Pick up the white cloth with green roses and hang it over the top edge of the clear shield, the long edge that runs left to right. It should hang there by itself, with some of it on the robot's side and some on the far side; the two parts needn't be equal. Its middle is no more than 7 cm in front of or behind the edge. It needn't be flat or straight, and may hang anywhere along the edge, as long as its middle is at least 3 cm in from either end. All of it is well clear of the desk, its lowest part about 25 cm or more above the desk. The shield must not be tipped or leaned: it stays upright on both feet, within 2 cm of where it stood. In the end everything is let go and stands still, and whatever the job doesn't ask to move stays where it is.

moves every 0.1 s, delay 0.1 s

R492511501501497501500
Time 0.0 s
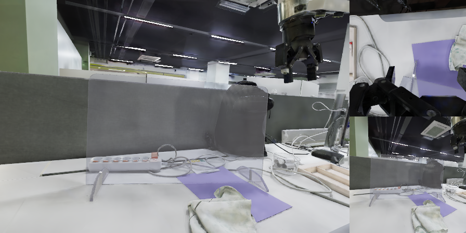C507 R589488374518598496407516467089e590401259

R483523503501495503500
R475534504502492504500
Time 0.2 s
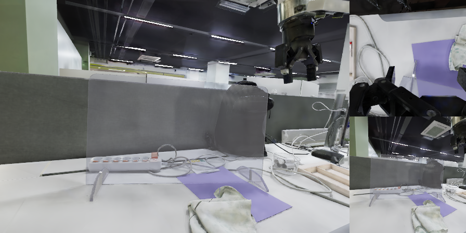C507 R587491375517598497407515466089e590401259

R470540504501490505500
R469542504501489505500
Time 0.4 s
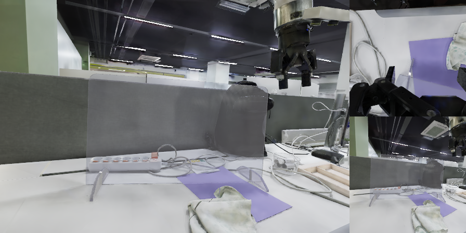C507 R583497375516599498409514462089e590401261

R476531503501492505500
R477530503501492505500
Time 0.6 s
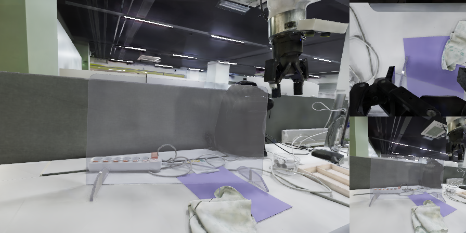C507 R579502376514599499410513459089e590400263

R476531504502491506500
R472536504502490506500
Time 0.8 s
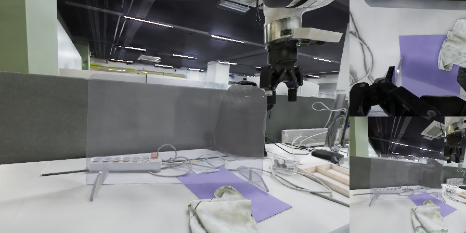C507 R577505376513599500411512456089e590400264

R478529503501491505500
R478532503501491505500
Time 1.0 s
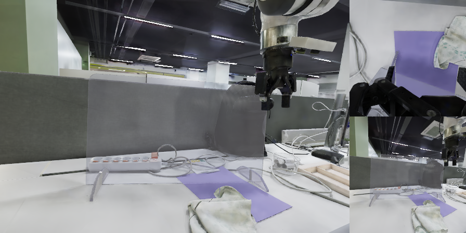C507 R573511376511599502413510453089e590400266

R477534505501491505500
R474538505502490506500
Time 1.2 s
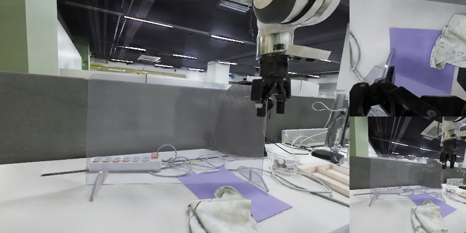C507 R569516377508600503415509448089e589399269

R480531504501492505500
R480533504501491505500
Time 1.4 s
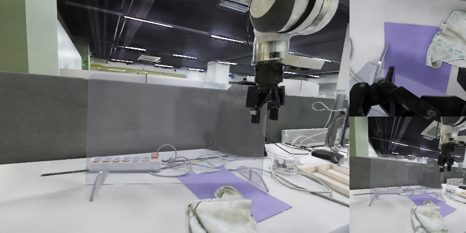C507 R566521377507600504416508446089e588399272

R480535505501491505500
R477539505501490506500
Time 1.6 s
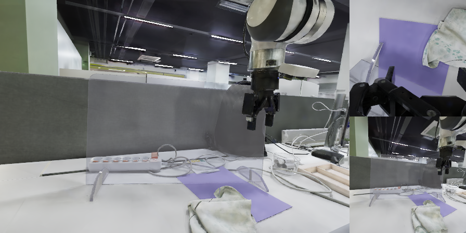C507 R563526378504600505419507442089e586399276

R482532504501492505500
R483535505501492505500
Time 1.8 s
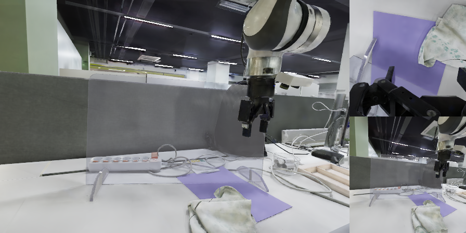C507 R561531378502600506420505440089e585399279

R483537506501491505500
R482541506502490505500
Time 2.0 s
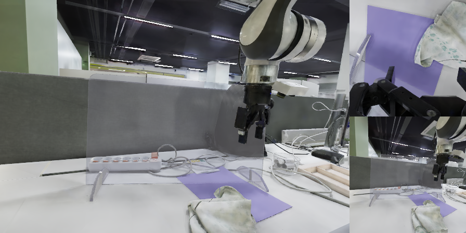C507 R558535378500600506422504437089e583399284

R486534505501492504500
R488536506501492503500
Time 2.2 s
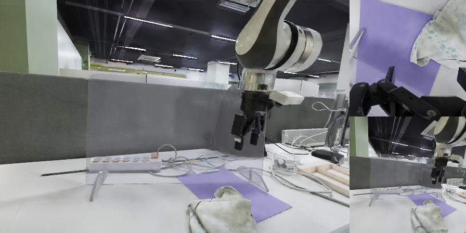C507 R555541379497600507425503434089e581400288

R490535507502492504500
R491533507502492504500
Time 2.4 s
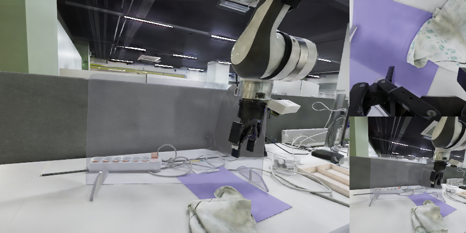C507 R553547379494600507428501431089e577402294

R492531506502492503500
R493525506501493502500
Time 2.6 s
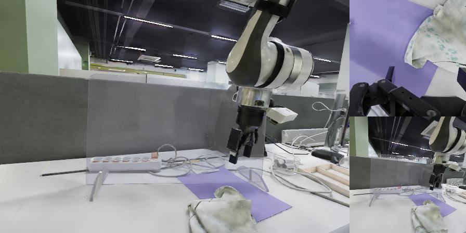C507 R553551379493599508429500429089e576402297

R493520507501494501500
R494516508502495501500
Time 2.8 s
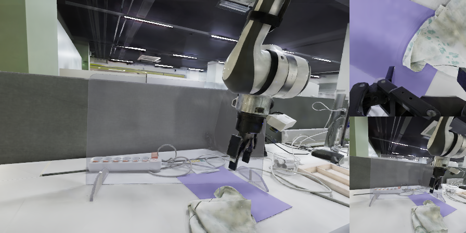C507 R552555379492599507431500427089e573404301

R495513509502496502500
R496511508502496502500
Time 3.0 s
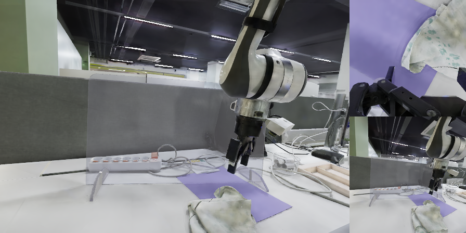C507 R551557379492599508432500426089e572405303

R497510509501496501500
R499510509501497501500
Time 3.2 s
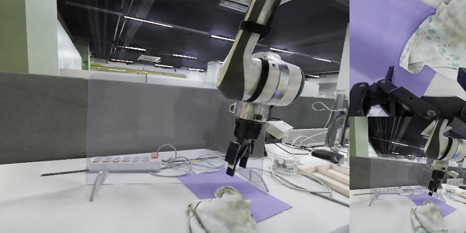C507 R551559379491599508434500425089e571405305

R499510509501497501500
R499508509502498501500
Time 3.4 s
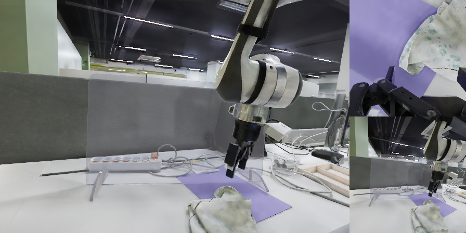C507 R551560379491599508434500425089e570406306

R500505509
R500502508
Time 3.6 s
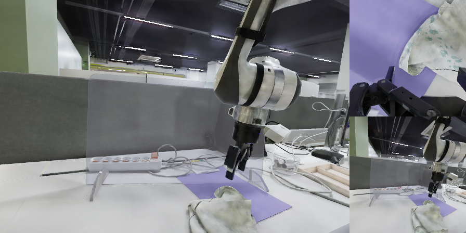C507 R550561379491599508434500424089e570407307

R500500508
R500499507
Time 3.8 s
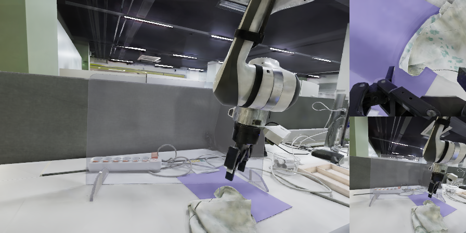C507 R550561379491599508435500424089e570407307

R500499507
R500500506
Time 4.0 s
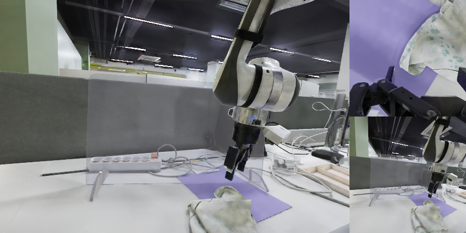C507 R550561380490599509435500424089e570407307

R500500504
R500501502
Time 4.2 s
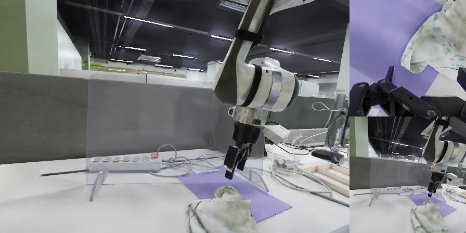C507 R550561381490599509435500424089e570407308

hold
hold
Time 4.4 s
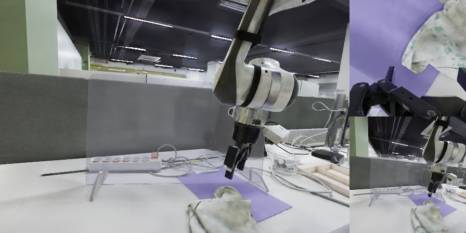C507 R550561381490599509435500424089e570407308

hold
hold
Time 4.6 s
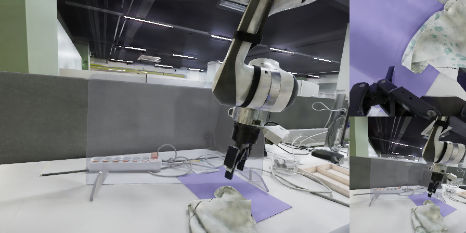C507 R550561381490599509435500424089e570407308

hold
R499511502
R499523504499499501500
R498534505
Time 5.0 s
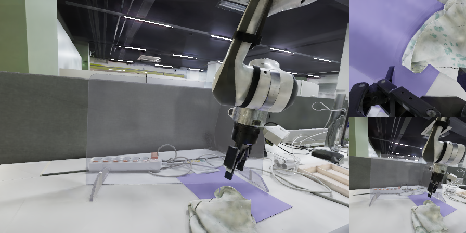C507 R550562381489599509435500424089e569408310

R499539507
R499534507
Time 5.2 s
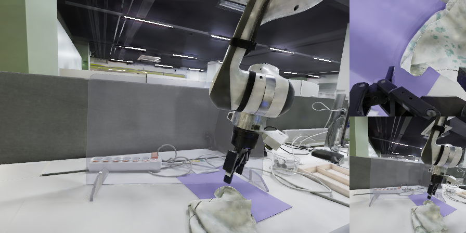C507 R550569382489599508436499423089e568411316

R498530507
R497524506
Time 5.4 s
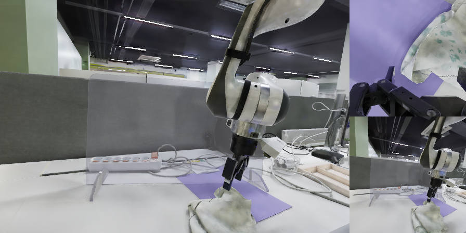C507 R550573382489599508436499423089e567414320

R497520505
R498515505
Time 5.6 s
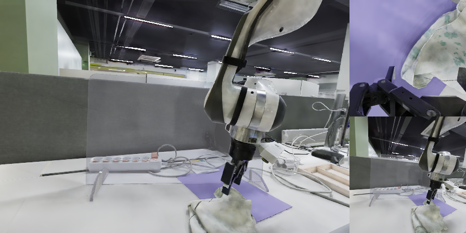C507 R549576382489599508436499423089e567416322

R498512504
R499510504
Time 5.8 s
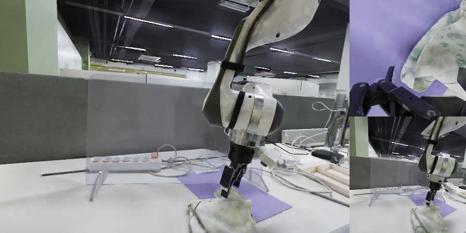C507 R549578383489599508436499423089e567418325

R499510503
R499510503
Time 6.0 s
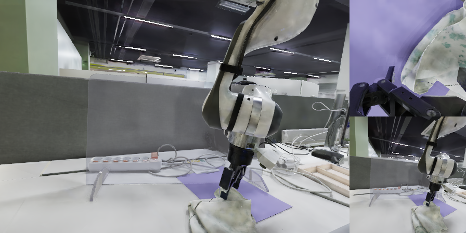C507 R549579383489599508436499423089e567419326

R499510503
R499508502501500500460
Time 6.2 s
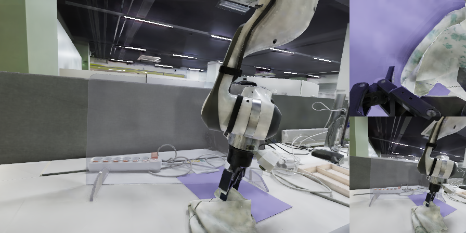C507 R549580383489599508436499423089e567420327

R500505502501500500460
R500502502500500500460
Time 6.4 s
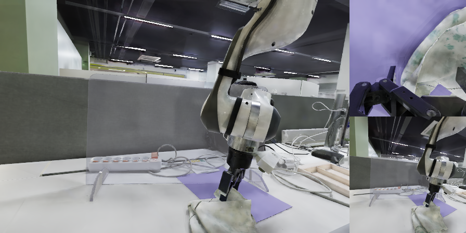C507 R549582383489599508436499423070e567421328

R500501502500500500460
R500499502500500500460
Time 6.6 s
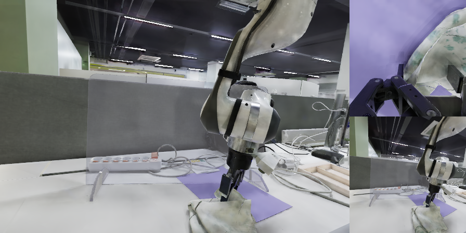C507 R548581384489599509436499424054e568421328

R501500500500500500460
R500501499500499500460
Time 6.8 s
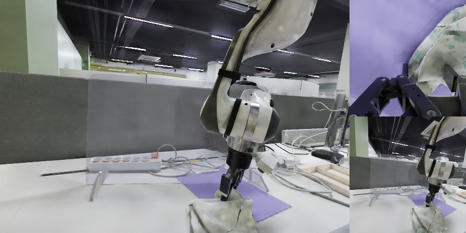C507 R548581384489599509436499424054e568421328

R500501499500499500460
R500501499500500500460
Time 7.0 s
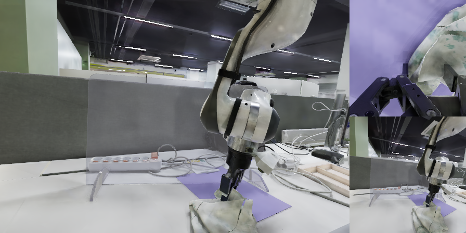C507 R549581384489599509436499423054e568421328

hold
hold
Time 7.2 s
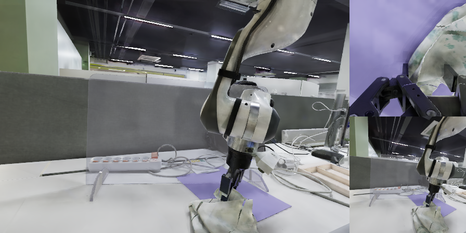C507 R549581384489599509436499423053e568421328

hold
hold
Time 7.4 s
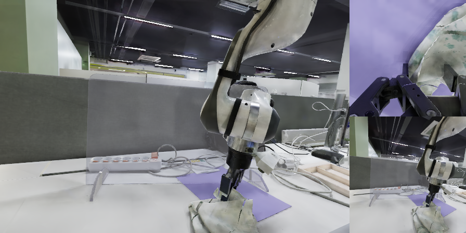C507 R549581384489599509436499423053e568421328

hold
hold
